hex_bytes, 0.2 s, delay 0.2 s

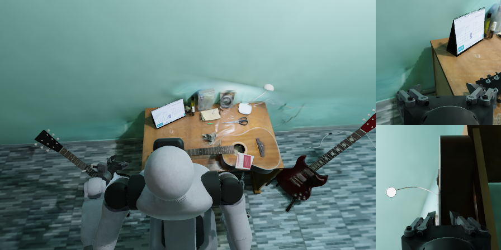R 343 1293 404, 36 1 93, -1 100 -1, 30. L -401 1177 481, 18 59 79, 98 -1 -21, 90. Camera 1383, 0 86 51, 100 1 0

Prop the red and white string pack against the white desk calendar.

800800800800800800AA4800800800800800800000
